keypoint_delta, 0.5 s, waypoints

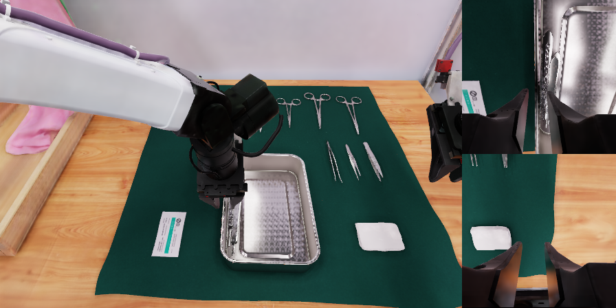R 345 378 332, 2 94 35, 100 -1 -3, 28. L -17 450 334, 6 93 36, 100 -6 -3, 24. Camera 494, -1 70 71, 100 1 0

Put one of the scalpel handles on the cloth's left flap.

R504497484490500500499501502 L500500500
